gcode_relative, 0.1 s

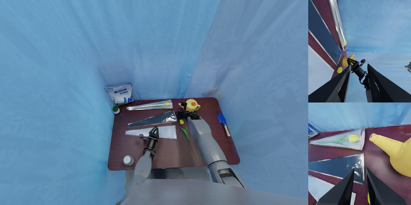R 597 -139 71, 57 38 -73, 23 -92 -31, 30. L 440 46 134, 95 -29 4, -2 9 100, 42. Base. Head 0 60. Camera 161 59 982, 51 0 -86, 0 -100 -1

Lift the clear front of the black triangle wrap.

T1 G91 G1 X1.5 Y0.2 Z-4.7 A0.0 B0.0 C0.0 S29.7
T2 G91 G1 X1.2 Y4.9 Z-6.5 A-0.9 B0.3 C0.3 S42.4
